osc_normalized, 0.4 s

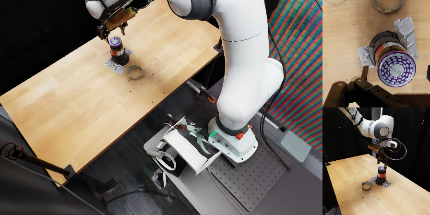R 657 113 157, -1 0 -100, 0 100 0, 88. Camera -88 427 913, 36 -29 -89, -64 -77 -1

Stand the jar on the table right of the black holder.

[0.002, 0.001, -0.143, 0.000, 0.000, 0.000, -1.00]
